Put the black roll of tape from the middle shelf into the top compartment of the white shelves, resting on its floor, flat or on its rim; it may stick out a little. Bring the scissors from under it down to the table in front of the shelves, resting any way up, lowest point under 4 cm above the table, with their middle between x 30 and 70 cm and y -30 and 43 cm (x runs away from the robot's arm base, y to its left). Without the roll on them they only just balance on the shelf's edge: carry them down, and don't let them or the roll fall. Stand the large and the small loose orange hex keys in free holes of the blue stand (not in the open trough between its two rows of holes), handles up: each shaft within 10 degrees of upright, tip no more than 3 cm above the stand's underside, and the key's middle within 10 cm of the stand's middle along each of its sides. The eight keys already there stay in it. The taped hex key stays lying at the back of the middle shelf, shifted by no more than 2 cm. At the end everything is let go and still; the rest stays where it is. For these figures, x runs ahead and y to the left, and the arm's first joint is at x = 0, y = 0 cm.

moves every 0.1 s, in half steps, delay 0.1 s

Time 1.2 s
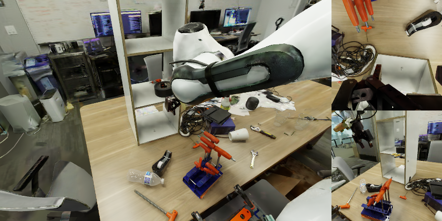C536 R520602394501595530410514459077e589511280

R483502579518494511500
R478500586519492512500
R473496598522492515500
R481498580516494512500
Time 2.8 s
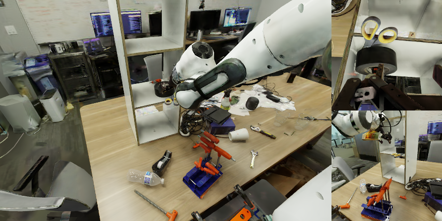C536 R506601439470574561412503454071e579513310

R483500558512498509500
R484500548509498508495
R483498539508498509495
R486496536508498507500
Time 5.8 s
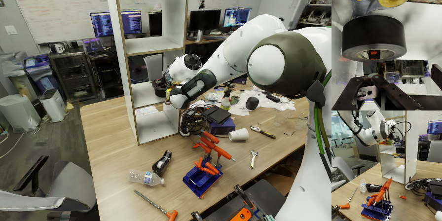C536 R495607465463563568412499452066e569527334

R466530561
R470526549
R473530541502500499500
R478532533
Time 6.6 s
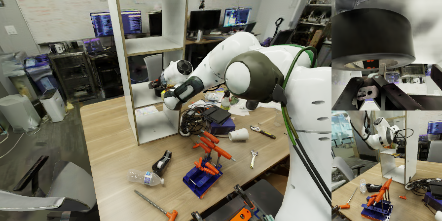C536 R488616476462562568412499452066e564537345

R492516514
R493514511
R493514511
R494516510
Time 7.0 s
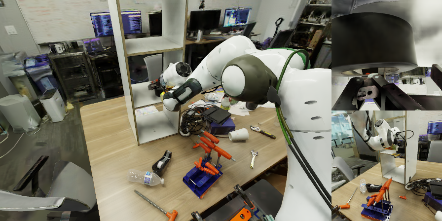C536 R488619478462562568412499452066e563540347

R494512510
R495508507502502499460
R496502505502502499460
R498500504502502499460
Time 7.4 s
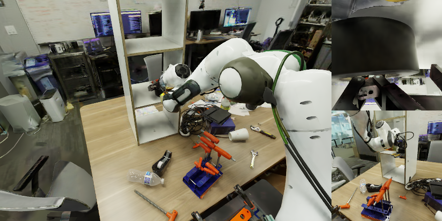C536 R487621479462562569412499452059e563541348

R497498502502502499460
R499498503500502500460
R497502499500502500463
R496502498500500500468
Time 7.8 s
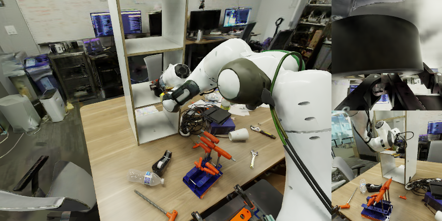C536 R487620479462562569412500453032e562541348

R497502499500500500468
R499502498500500500468
hold
hold
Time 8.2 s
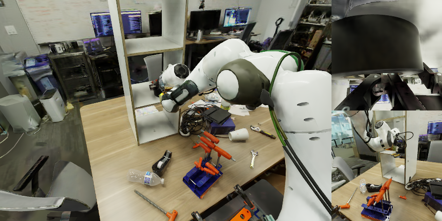C536 R487620479463562569412499453032e561541347

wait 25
R496484500
R489468501500498500490
R481448499
R476428498499496498490
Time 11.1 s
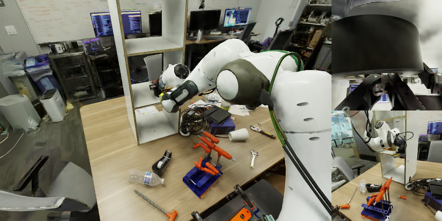C536 R487620479462561569412499453032e561541347

R480410477
R486392455502494499490
R498394432501494497490
R510404409497494495490
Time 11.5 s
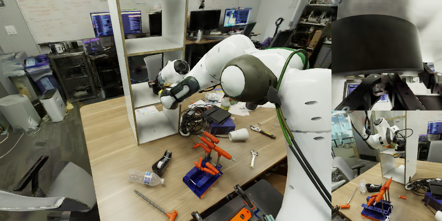C536 R485614477461561569412499452032e563538345

R516420408496494493490
R525432398492494491490
R530440395490494490490
R534444391490494490490
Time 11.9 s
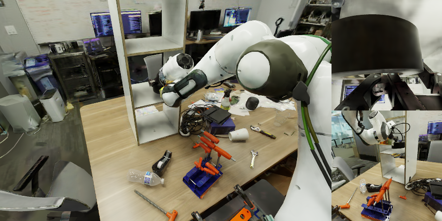C536 R487608466460564566413498450032e568529337

R527448413492496491490
R528446412492496491490
R528446408492496491490
R530442400491496489490
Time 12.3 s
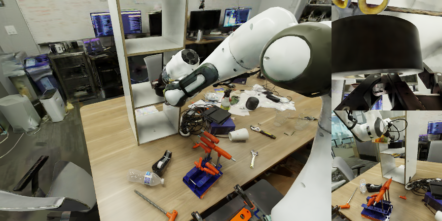C536 R491606454461569561414498449032e573522329

R525444419495496491490
R529422410494496490490
R535400400493496488490
R530362411496496489490
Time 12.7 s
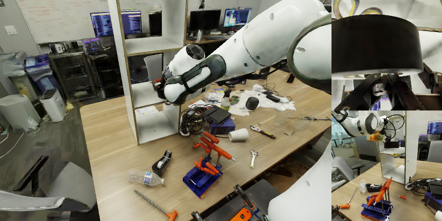C536 R495603443463574556415497448032e577517318

R520374434500496491490
R514356448503496494490
R508346466505498497490
R502328478506498499490
